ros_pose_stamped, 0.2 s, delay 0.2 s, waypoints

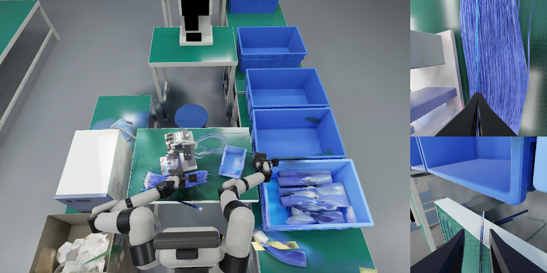R 555 -389 19, 79 -5 -61, -60 10 -79, 25. L 400 62 61, 43 -29 -85, -90 -5 -44, 1. Camera -90 -46 1288, 53 -2 -85, -3 -100 0
right_pose: {position: {x: 0.5549, y: -0.3889, z: 0.0187}, orientation: {x: -0.594, y: 0.671, z: -0.315, w: 0.312}}
right_gripper: {position: 0.0252}
left_pose: {position: {x: 0.4005, y: 0.0618, z: 0.0613}, orientation: {x: -0.673, y: 0.689, z: -0.265, w: 0.053}}
left_gripper: {position: 0.0006}

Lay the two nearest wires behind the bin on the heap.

right_pose: {position: {x: 0.5536, y: -0.3882, z: 0.0163}, orientation: {x: -0.594, y: 0.671, z: -0.315, w: 0.313}}
right_gripper: {position: 0.0247}
left_pose: {position: {x: 0.4047, y: 0.0577, z: 0.0524}, orientation: {x: -0.672, y: 0.690, z: -0.264, w: 0.052}}
left_gripper: {position: 0.0000}
